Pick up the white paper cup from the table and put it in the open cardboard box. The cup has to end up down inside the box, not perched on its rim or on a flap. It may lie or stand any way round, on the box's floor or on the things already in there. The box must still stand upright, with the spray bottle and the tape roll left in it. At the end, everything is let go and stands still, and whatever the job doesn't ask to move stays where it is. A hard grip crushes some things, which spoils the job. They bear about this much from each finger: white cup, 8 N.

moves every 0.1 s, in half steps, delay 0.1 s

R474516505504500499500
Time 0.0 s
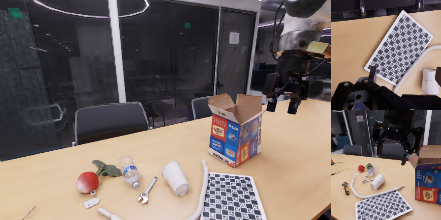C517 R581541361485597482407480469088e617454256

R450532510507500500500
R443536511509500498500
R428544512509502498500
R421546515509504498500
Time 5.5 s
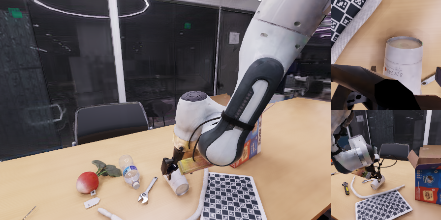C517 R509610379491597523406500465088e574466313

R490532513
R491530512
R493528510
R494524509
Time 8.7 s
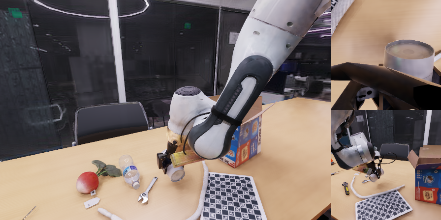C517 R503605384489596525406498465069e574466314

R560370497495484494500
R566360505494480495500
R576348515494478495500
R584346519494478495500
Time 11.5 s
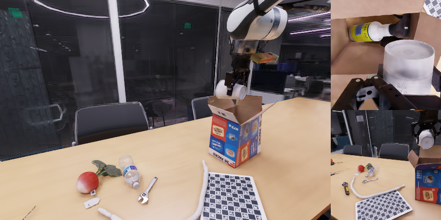C517 R575539428495599513419503442069e599455302

R546498548494490505500
R549498551494490505500
R550498553494490505500
R545498549494492505500
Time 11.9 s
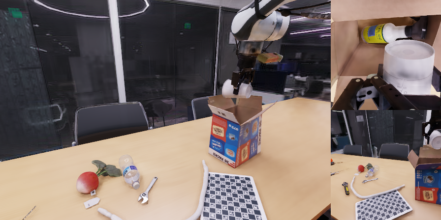C517 R584540435496599512419504441069e600457308

R537498545494492505500
R526498538495492506500
R520496533495490506500
R515496526496490508500
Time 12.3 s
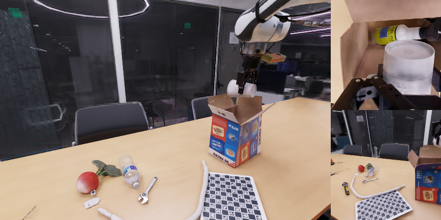C517 R592541441497599510419504441069e600460314

R511496522496492508500
R506494518496492508500
R505494516496492508500
R504494515496492508500
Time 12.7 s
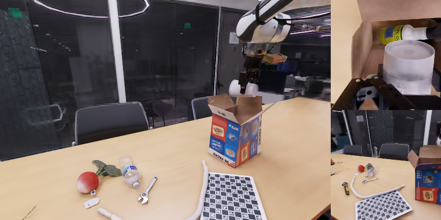C517 R596541444497599510420503440069e601462317

R504494515496492508500
R502494513496492508500
R499494508498492507500
R494494505498492507500
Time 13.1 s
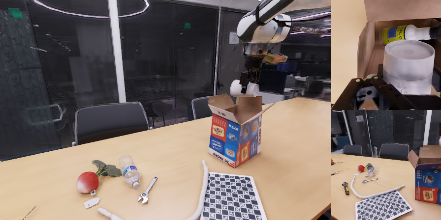C517 R597541446497600509420503440069e601463319

R491494502498492507500
R490492500498492507500
R490492500498492507500
R493494500498494507500
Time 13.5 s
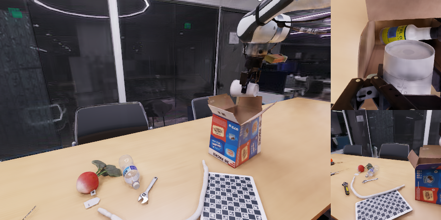C517 R597541446496600509421502439069e601463320

R496496501498496504500
hold
hold
R496502501
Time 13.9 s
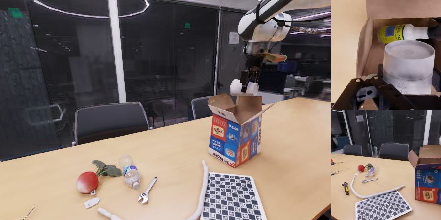C517 R597540446494599508422500438069e601464320

hold
hold
hold
hold
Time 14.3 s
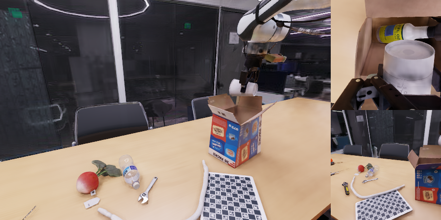C517 R597541447493599508422500437069e601464321

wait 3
R498528501500500497500
R498558504500502493500
R496574505501502492500
R498594507503502488500
R500600507504502485500
R499602506504504485500
